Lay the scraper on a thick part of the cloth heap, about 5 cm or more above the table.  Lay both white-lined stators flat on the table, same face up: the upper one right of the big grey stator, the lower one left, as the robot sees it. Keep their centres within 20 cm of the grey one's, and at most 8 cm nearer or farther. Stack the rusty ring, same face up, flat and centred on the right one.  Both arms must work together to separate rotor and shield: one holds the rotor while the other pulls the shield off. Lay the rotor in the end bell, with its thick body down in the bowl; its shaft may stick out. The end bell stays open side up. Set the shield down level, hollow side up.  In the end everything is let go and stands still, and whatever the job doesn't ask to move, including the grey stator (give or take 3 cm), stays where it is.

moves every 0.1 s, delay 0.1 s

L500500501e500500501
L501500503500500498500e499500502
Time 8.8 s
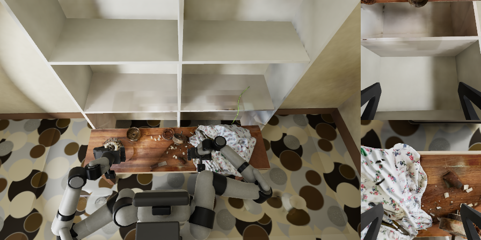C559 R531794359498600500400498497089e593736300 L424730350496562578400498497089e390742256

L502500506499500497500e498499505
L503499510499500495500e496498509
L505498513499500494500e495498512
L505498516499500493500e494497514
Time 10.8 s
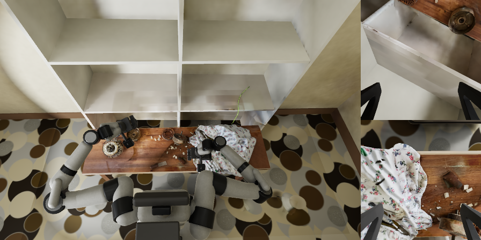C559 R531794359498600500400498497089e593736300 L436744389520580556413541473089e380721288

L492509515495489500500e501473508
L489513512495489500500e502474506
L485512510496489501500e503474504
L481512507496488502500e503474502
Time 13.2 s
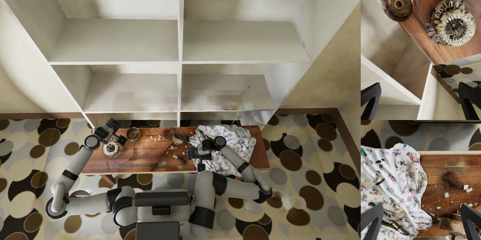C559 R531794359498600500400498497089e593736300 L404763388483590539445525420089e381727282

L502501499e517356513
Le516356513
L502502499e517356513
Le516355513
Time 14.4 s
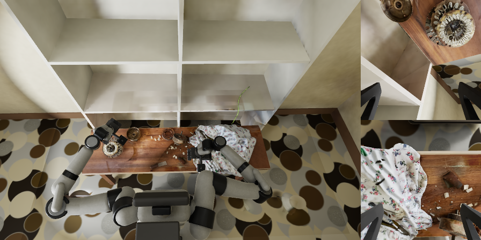C559 R531794359498600500400498497089e593736300 L404763388483591539446524420089e381727283

L502500500e517356513
Le516356513
L502502499e517356513
Le516356513
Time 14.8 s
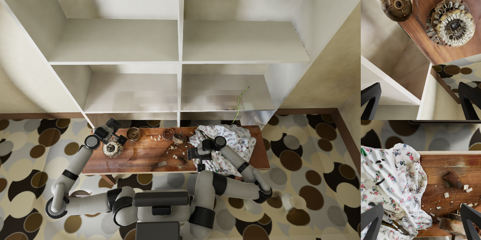C559 R531794359498600500400498497089e593736300 L404763388483590539446525420089e381727283

L503501499e516356513
Le516355513
L502501500e516355513
L499499501e516356513
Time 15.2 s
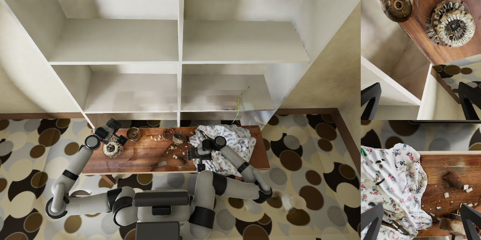C559 R531794359498600500400498497089e593736300 L404763388483590539445524420089e381727283

L502501499e516356513
Le516355513
L502501500e516355513
Le516355514
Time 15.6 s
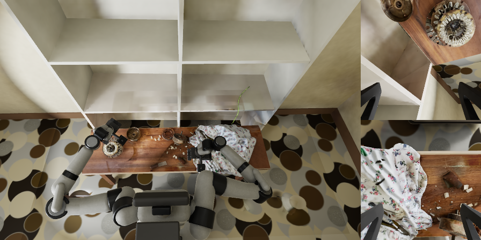C559 R531794359498600500400498497089e593736300 L404763388483590539446525420089e381727282

L502500500e516356513
L499498501e516356513
L503501499e517356513
Le516356513
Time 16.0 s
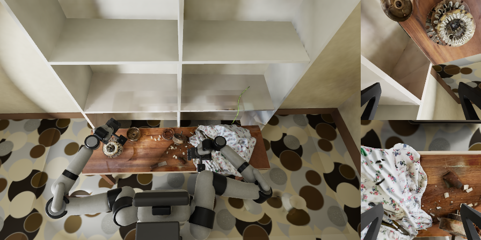C559 R531794359498600500400498497089e593736300 L404763388483590539446525420089e381727283

L502501499e517356513
L499499501e516356513
L502501500e516356513
Le516355513
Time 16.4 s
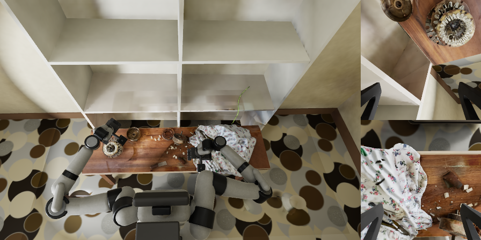C559 R531794359498600500400498497089e593736300 L404763388483591539446524420089e381727282

L502500499e517356513
Le516356512
L502502499e517356513
R494501500500504500495 L498502499500498499500
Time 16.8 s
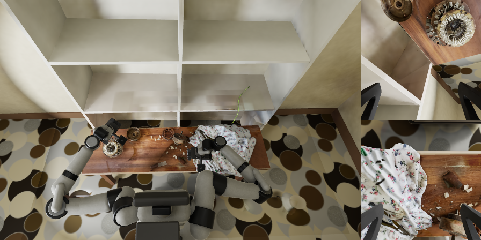C559 R531794359498600500400498497089e593736300 L404763388483590539446525420089e381727282

R488503501500507500495 L500506496
R484504500500508500500 L496502497502497500500
R484505499500508500500e499495505 L497506496501497500500
R489503500500506500500e501485506 L499505496
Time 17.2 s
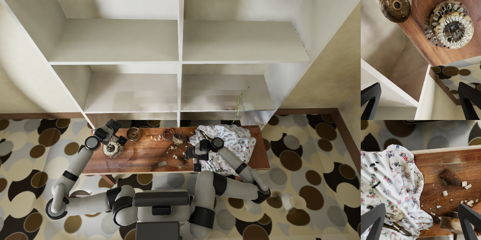C559 R527795359498600500400498507084e592739301 L404765387483591539447525419089e380728282

R491499503501505500493 L498505496500498500491
R491499506502508499493 L497505496500497500491
R485503500500508500500 L497507495499497500495
R483504499500508500500e497499507 L497507494499497500500
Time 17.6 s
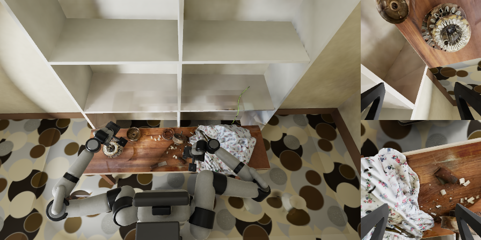C559 R523796360498600501401498517077e592737302 L404768385483591538450525417080e381729280

R488503500500506500500e499489508 L497505496
R490499505501506500493 L497506495500498501495
R491499507502509499493 L497506495500497501495
R485504501500509501500e495503506 L497508494500497500500
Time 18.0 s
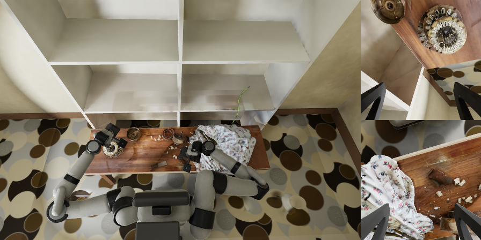C559 R518797360499600501404499527073e590737305 L403770383482591537452524416077e381731279

R483504499500508501500e495500508 L497508495500497500500
R489500504501506500500 L498505496
R489499507502507500494 L498505496500498500495
R487503502500508500494e494501509 L497505496500497500495
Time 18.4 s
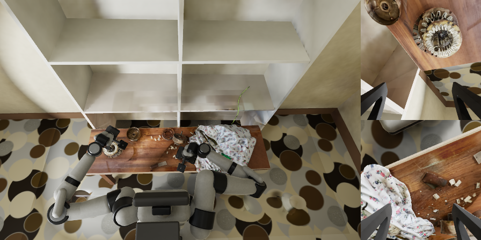C559 R513799359498600501407498537069e588738307 L402773382481591536454524414074e381733277

R484504500500508500500e493499511 L497507494500497500500
R486501505501508499500 L497508494500497500500
R489499508502507500500 L497506495
R488502501500506501493e494498509 L497505496500498500495
